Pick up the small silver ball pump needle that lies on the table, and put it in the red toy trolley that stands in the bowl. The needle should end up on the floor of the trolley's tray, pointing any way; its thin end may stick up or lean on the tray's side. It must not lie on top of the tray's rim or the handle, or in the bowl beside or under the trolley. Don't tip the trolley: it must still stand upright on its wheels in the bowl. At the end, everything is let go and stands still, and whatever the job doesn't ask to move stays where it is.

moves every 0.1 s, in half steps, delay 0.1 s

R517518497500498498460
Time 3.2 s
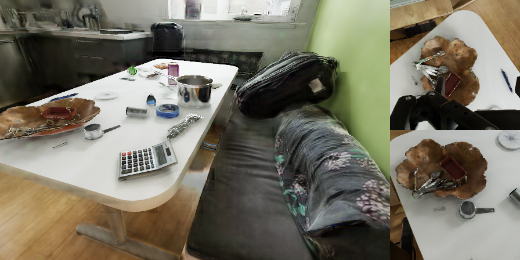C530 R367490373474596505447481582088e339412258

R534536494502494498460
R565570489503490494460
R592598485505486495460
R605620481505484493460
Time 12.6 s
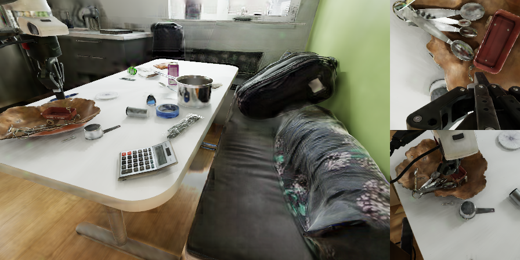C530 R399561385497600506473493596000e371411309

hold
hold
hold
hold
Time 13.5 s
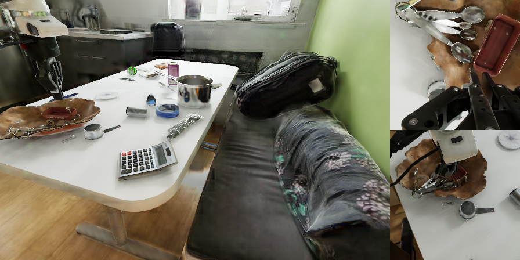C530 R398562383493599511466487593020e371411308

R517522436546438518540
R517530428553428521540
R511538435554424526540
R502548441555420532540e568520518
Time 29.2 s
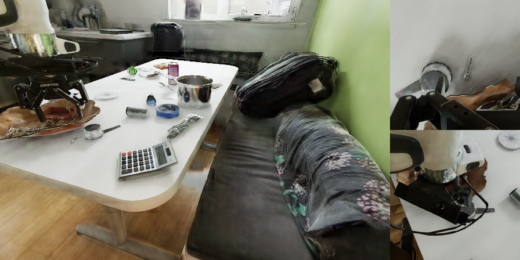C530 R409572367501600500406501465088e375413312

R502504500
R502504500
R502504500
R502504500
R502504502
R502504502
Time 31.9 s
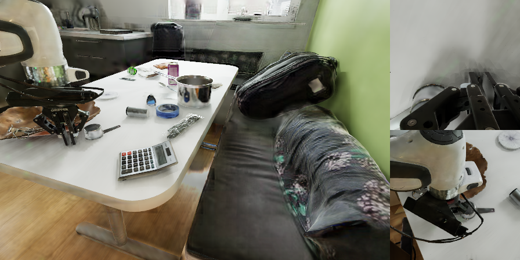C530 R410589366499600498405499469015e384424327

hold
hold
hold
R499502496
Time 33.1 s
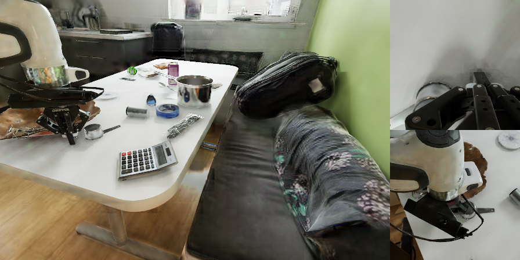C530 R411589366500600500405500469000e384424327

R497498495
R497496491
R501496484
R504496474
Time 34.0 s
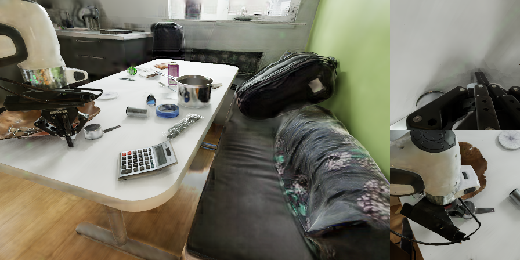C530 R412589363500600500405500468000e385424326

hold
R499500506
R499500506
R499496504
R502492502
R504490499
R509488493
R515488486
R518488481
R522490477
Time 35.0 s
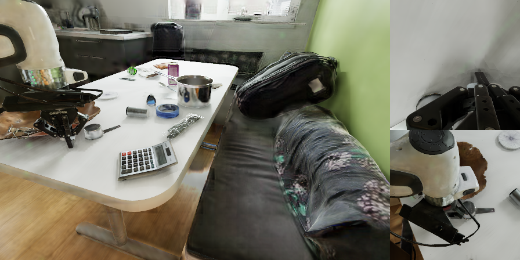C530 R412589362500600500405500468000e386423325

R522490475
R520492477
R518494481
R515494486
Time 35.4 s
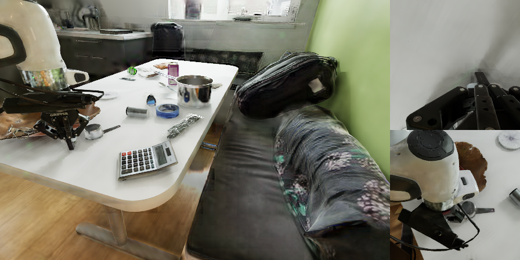C530 R414589360500600500405500468000e387423325

R512494490
R509494493
R507494493
R507494495
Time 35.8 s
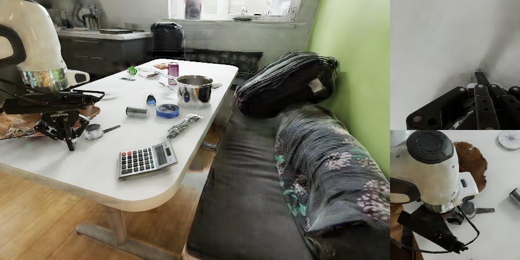C530 R415589359500600499405500468000e387423324

R505494497
R502494500
R502494502
R499494504
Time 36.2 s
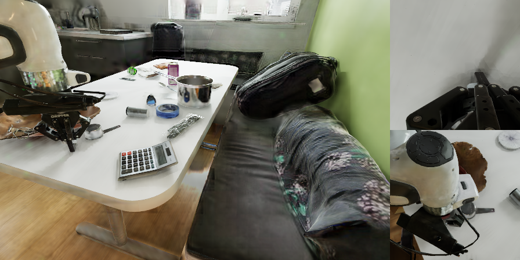C530 R416589358500600499405500469000e387423324

R499494504
R499494504
R499494504
R499496506
R499496504
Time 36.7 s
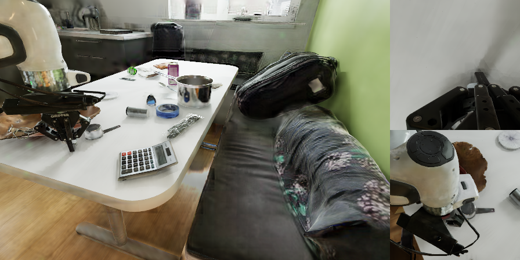C530 R416589358500600499405500469000e387423324

hold
hold
hold
hold
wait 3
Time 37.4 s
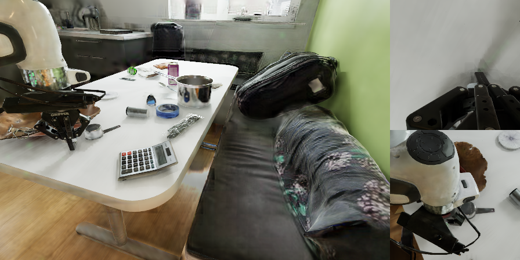C530 R415588358500600499405500468000e387423323

R500502500502500500526
R500500500502500500526
R500496502502500500523
R499490504502500500514
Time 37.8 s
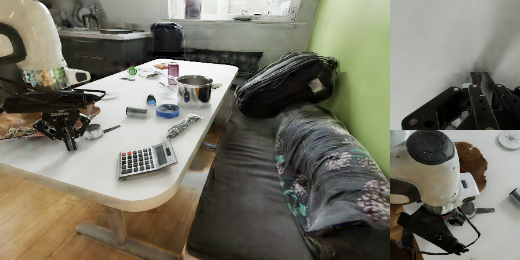C530 R415588358500600499405500468020e387422323

R493486515502500500506
R490484525
R486488532
R483494538
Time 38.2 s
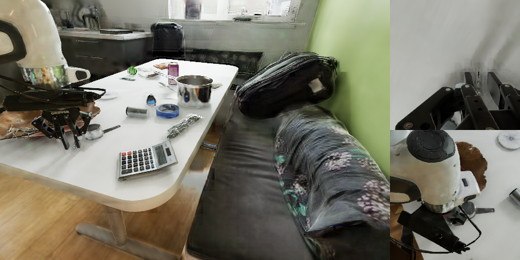C530 R415587360500600500406500467026e386422323

R488502534
R493510529
R496514522
R502518514
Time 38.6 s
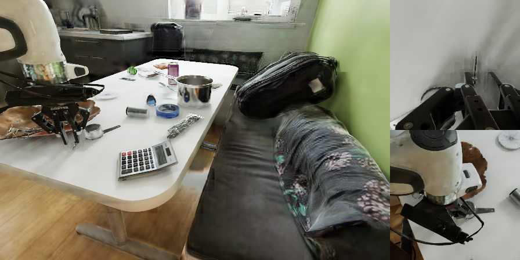C530 R413586364500600501406500466026e384422323

R502520511
R502520511
R502520511
R502518511
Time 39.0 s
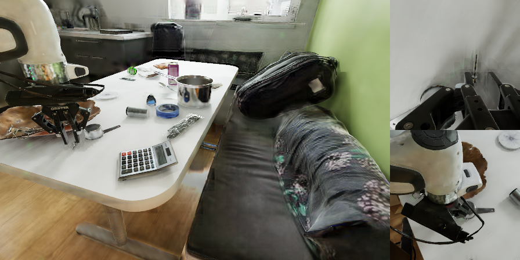C530 R413587364500600501406500466026e384422324

R502518511
R502516511
R503516509
R501512506
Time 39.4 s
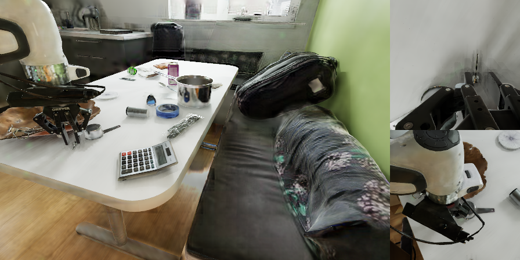C530 R413588365500600500405500468026e385423325

R501508504
hold
hold
hold
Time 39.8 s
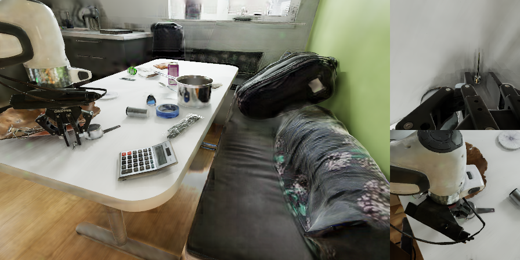C530 R413589365500600500405500469026e385424326

hold
hold
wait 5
R499498496500500500474
R499498496500500500474
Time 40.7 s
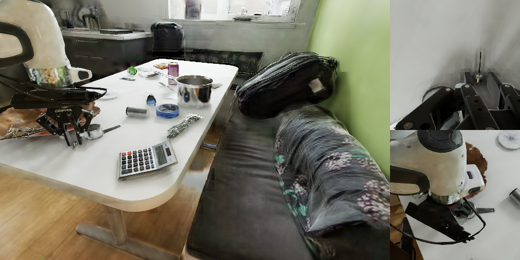C530 R413589366500600500405500469023e385424326

R499498496500500500477
R498498498500500500486
R500498498500500500493
R500498498500500500493
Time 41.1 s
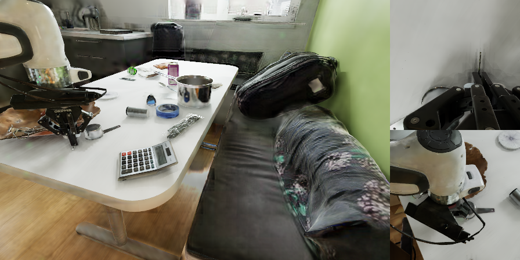C530 R413589365500600500405500469007e385423326

R500478498500500500493
R500460498
R498422500500484500493
R492388501500468500493
R478366510498446502493
R465356516500432502493
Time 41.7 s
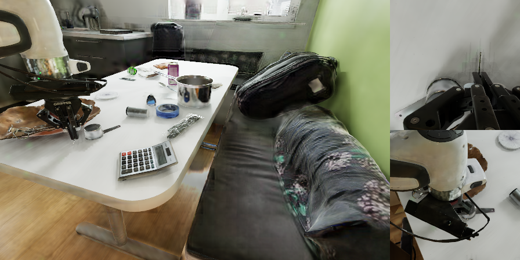C530 R414580367501600500409501459007e380418319

R444372531500424502493
R428390540500422502493
R414422550498420500493
R407446559496420499493
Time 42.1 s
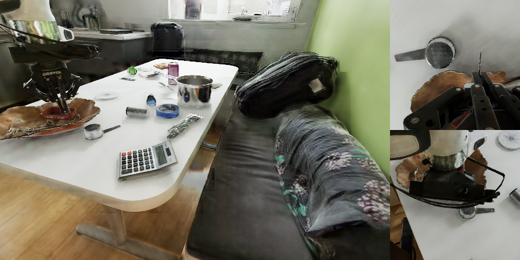C530 R405564374500600502429502429007e372411308

R405468567496418499493
R408482573496418499493
R420490574496424499493
R431496571494430499493
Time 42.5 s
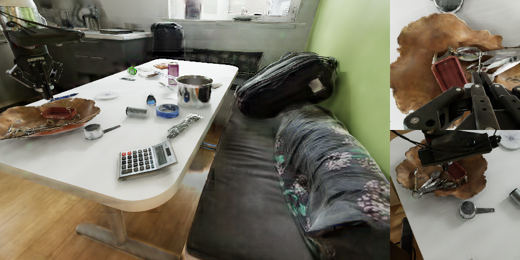C530 R389559384500600503461503408007e368410306

R447502560494444499493
R461504552494452499493
R475506538494464501493
R485506530494472501493
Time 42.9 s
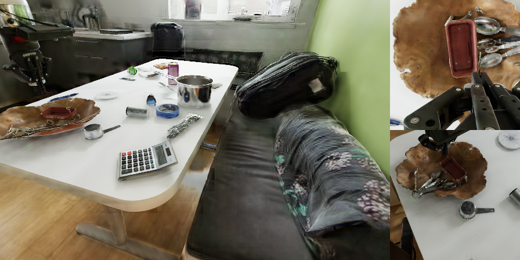C530 R381559391500600503484503401007e366411309

R495504519494482499493
R500504514494488499493
R502502511494492499493
R505502509494492499493
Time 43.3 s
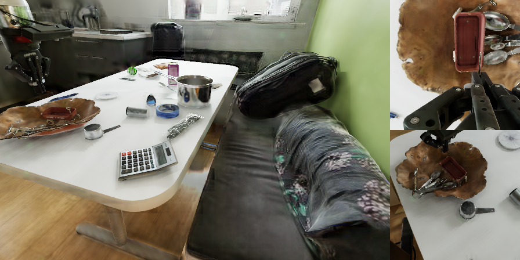C530 R380560392500600502489502401007e366411311

R505500509496492499493
R505500507496492499493
R505500507496494499493
R503502505
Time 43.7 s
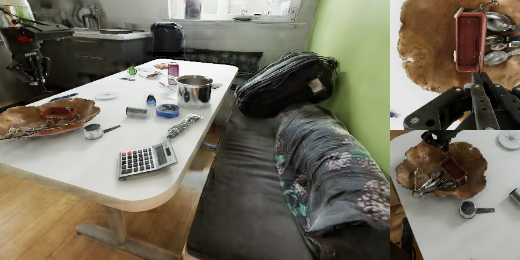C530 R380559393500600501491501400007e367412311

R504502503
hold
hold
hold
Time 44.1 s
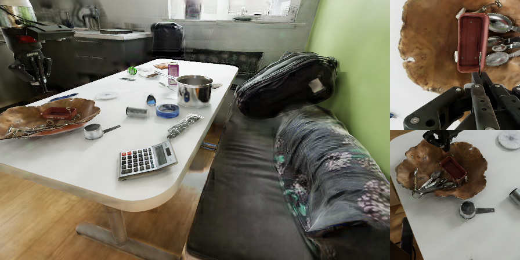C530 R380560394500600500492500400007e367412312

hold
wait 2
R513516498
R529536497
R535560498
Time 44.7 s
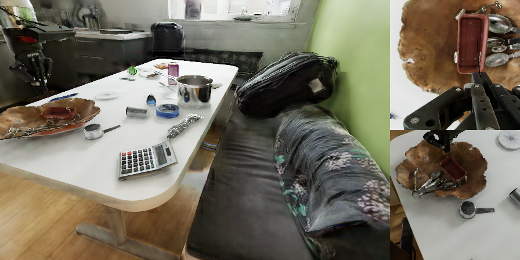C530 R381561393500600499492499400007e368413314

R536582500
R528584505
R519580509
R512564512
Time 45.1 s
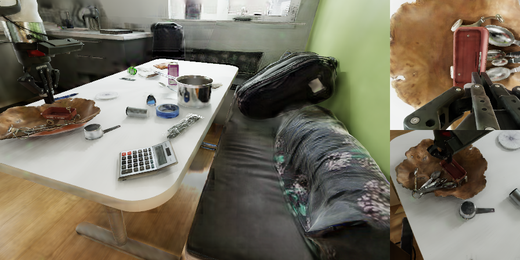C530 R385571391499600499492499400007e371416320

R510550514
R510536512
R508528512
R508520510
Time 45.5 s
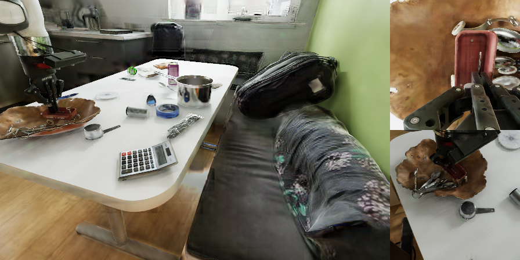C530 R385577392499600498492498400007e373420325

R508514510
R507510507
R507506507
R507504507
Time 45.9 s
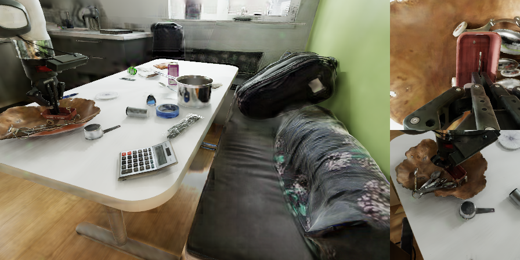C530 R385579392499600498492498400007e374421327

R507504507
R507504507
R505504505
R502504502
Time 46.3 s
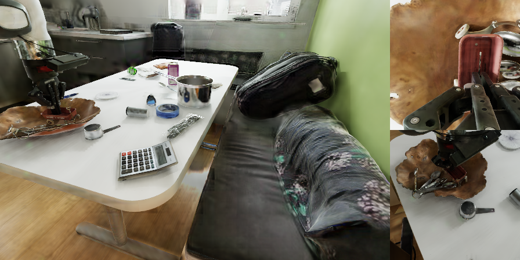C530 R386579393500600500492500400007e374421327

hold
hold
hold
hold
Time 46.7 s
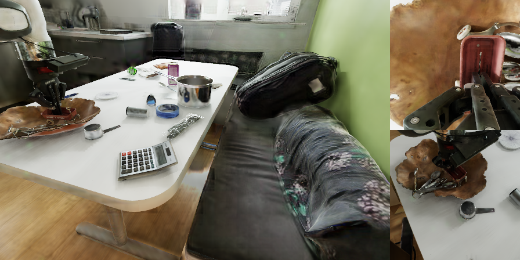C530 R386579393500600500493500400007e373421328

hold
hold
R500498498500502500514
R500498498500502500505
R500498498500502500505
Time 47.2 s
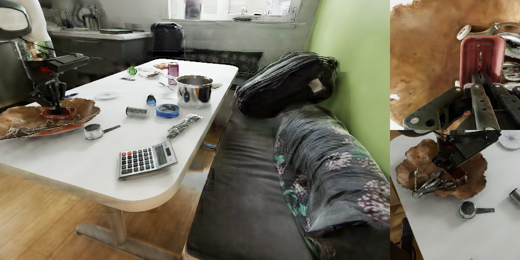C530 R386579393500600500493500400016e373421328

R498498500
R499490496
R497482493
R497464493
R497446493
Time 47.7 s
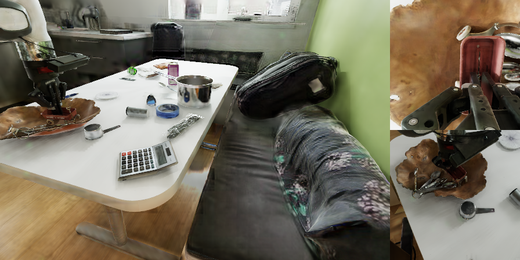C530 R386579393500600501492501400012e373421327

R495416491
R494394485
R493382483
R489378480
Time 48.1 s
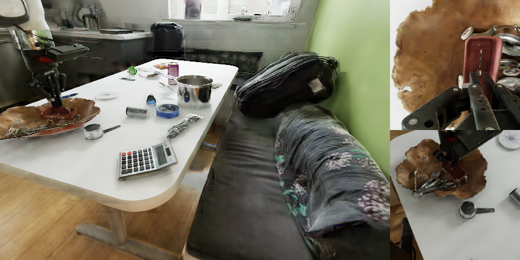C530 R387569395501600501492501400012e371417320

R488396478
R488418476
R488448476
R490472476
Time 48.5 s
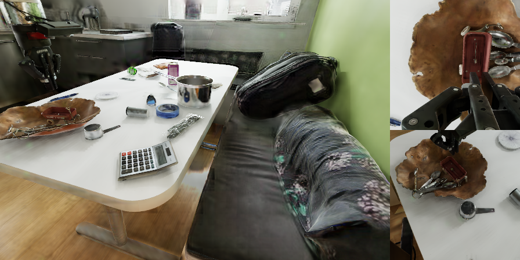C530 R387556395502600502491502400012e368412311

R490488478
R489494480497498506500
R491494484497498506500
R490492486
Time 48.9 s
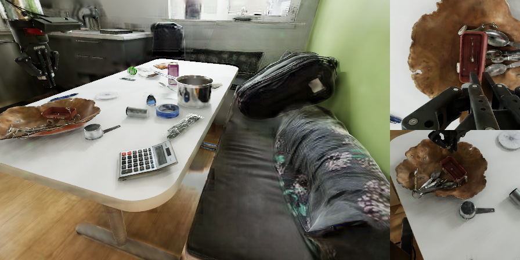C530 R387555394501600501491501400012e367411309

R494492489
R497492491
R499494494
R501496496
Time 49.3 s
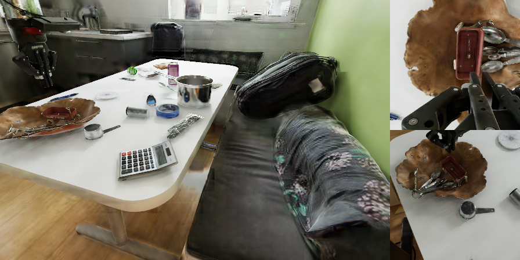C530 R386554392500600500492500400012e367410308

hold
hold
hold
hold
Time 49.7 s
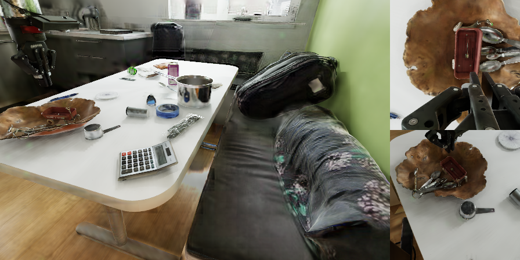C530 R386554392500600500492500400012e367410307

hold
hold
hold
hold
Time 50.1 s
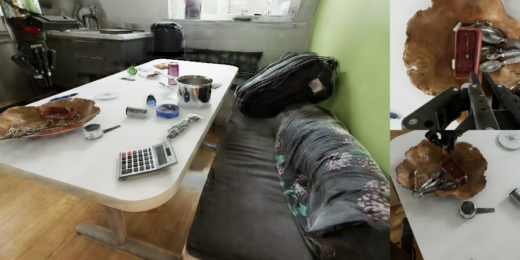C530 R386554392500600500492500400012e367410307

hold
hold
hold
hold
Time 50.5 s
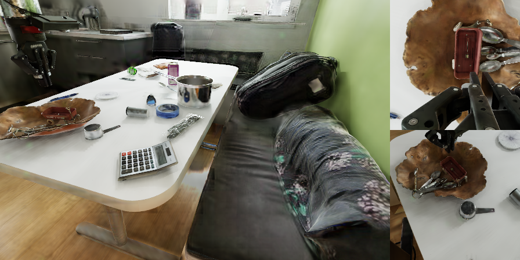C530 R386554392500600500492500400012e367410307

hold
hold
hold
hold
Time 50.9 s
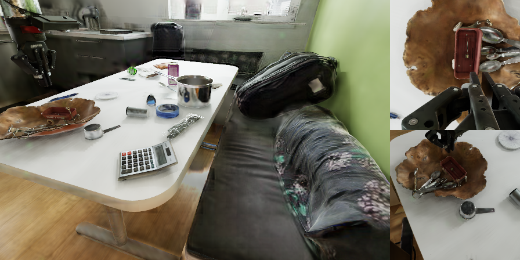C530 R386554392500600500492500400012e367410307

done
